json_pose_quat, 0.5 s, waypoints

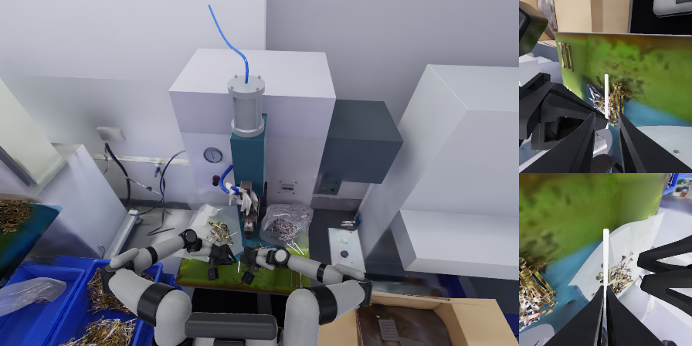R 386 40 115, 29 63 -72, 4 74 67, 2. L 357 76 136, -4 -67 -74, 4 74 -67, 22. Camera -122 -59 1201, 69 2 -72, 3 -100 0
{"right": {"position": [0.386, 0.040, 0.115], "rotation": [0.130, 0.069, 0.924, 0.352], "gripper": 0.002}, "left": {"position": [0.357, 0.076, 0.136], "rotation": [0.009, -0.024, -0.932, 0.362], "gripper": 0.022}}

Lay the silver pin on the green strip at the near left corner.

{"right": {"rotation": [0.129, 0.069, 0.924, 0.353], "gripper": 0.001}, "left": {"position": [0.354, 0.053, 0.113], "rotation": [0.004, -0.021, -0.932, 0.361], "gripper": 0.021}}
